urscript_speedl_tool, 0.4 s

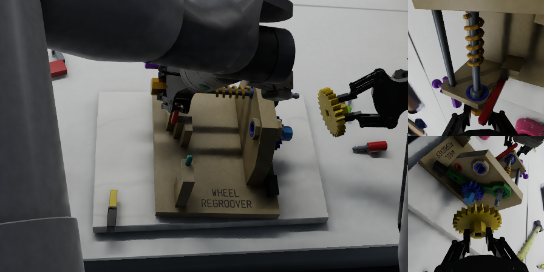R 344 633 531, -86 52 -3, -42 -66 62, 24. L 63 623 521, -23 85 47, 6 50 -86, 24. Camera 750, 16 81 57, 98 -19 0

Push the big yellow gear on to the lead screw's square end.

speedl(in_tool([0.013, 0.068, 0.064, -0.60, 0.24, 0.89]), a=5) # right
rq_move(255) # right
speedl(in_tool([0.000, 0.000, 0.000, 0.00, 0.00, 0.00]), a=5) # left
rq_move(255) # left
